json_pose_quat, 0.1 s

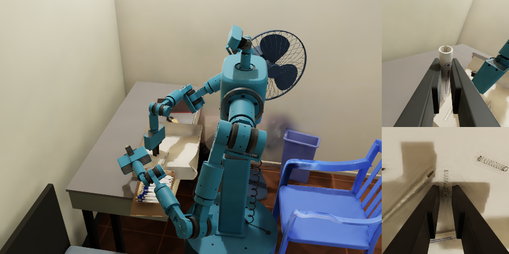R 445 -77 12, 0 0 -100, -38 -92 0, 14. L 531 114 177, 49 -86 -14, -82 -51 27, 9. Camera 36 1492 1290, 11 -82 -56, -99 -13 0
{"right": {"position": [0.445, -0.077, 0.012], "rotation": [0.001, -0.981, 0.194, -0.002], "gripper": 0.014}, "left": {"position": [0.531, 0.114, 0.177], "rotation": [0.407, 0.698, -0.284, 0.516], "gripper": 0.009}}

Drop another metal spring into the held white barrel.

{"right": {"rotation": [0.000, -0.981, 0.195, -0.001], "gripper": 0.007}, "left": {"rotation": [0.406, 0.698, -0.285, 0.516], "gripper": 0.000}}
